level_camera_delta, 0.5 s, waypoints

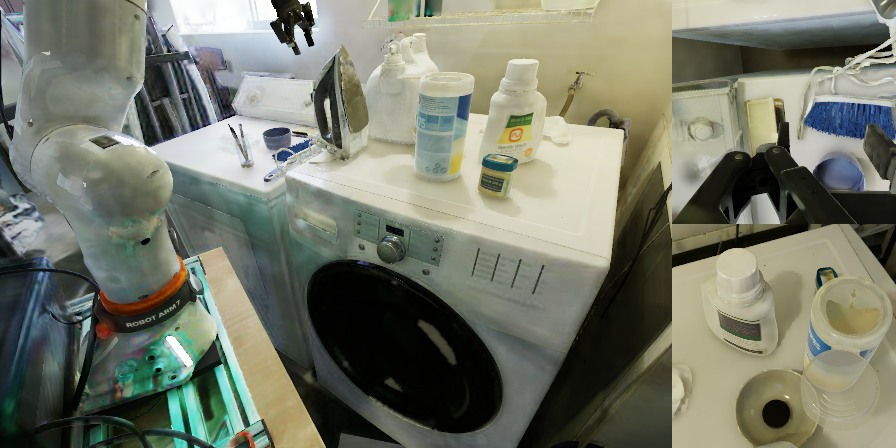R -101 107 1064, 28 96 10, -63 26 -73, 58. Camera 361, -4 56 82, 100 8 0

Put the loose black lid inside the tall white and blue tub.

R629423394515495487499
